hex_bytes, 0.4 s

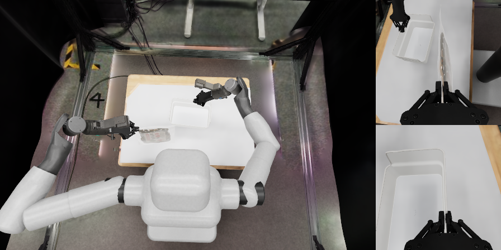R 55 1178 527, -71 70 3, 11 7 99, 3. L -207 954 292, 72 67 17, 11 14 -98, 2. Camera 1309, 1 95 31, 100 -1 0

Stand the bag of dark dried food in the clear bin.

9787529D089B805799FFF7FA800800803807804FFF
